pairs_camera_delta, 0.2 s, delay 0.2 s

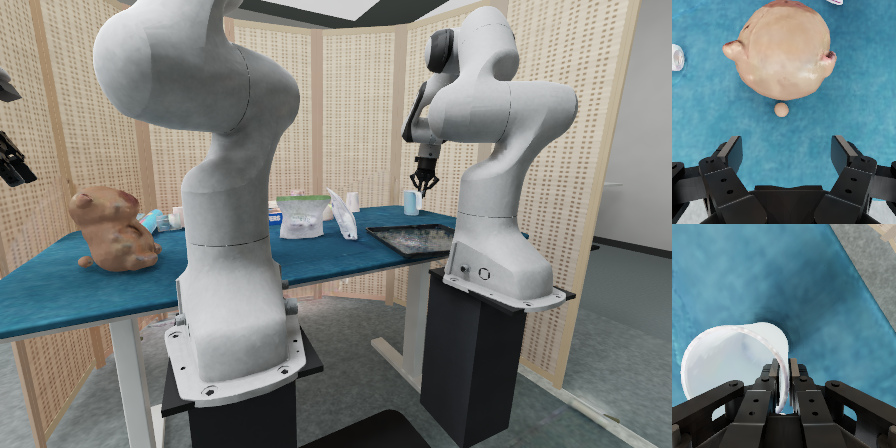R 372 -131 1318, -12 96 24, 98 15 -10, 7. L -601 -88 577, 35 84 42, 52 19 -83, 70. Camera 251, 1 -98 -22

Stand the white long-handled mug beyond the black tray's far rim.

R: position x=-13 y=-34 z=-28 rotation rx=+0.0 ry=+0.0 rz=+0.1 grip=-7 | L: position x=+0 y=+0 z=+0 grip=+1
